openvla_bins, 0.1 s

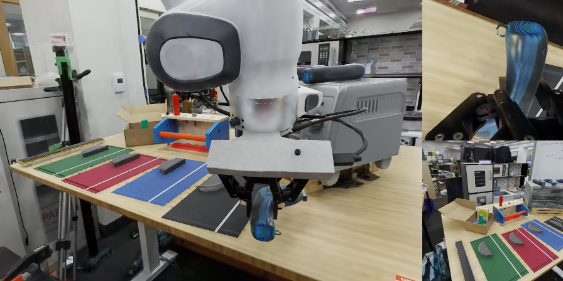R 85 117 451, 9 86 51, -98 -3 22, 34. Camera 305, -5 -96 -28

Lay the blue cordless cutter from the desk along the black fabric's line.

121 125 137 130 128 127 0
